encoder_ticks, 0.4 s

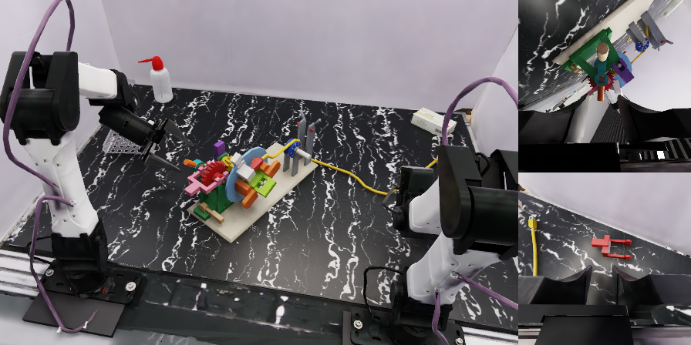R joints 2 79 13 27 55 38, 258 -424 45, 48 -80 -36, -87 -49 -7, 42. L joints 9 103 66 -62 56 -33, 277 195 131, 4 -83 -56, 70 -37 61, 58. Camera -351 -97 716, 71 13 -69, 18 -98 0
2070,2949,2191,2359,2672,2479,42,2148,3220,2798,1348,2684,1667,58

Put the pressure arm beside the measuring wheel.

2073,2941,2190,2360,2671,2480,42,2148,3220,2798,1348,2684,1667,58
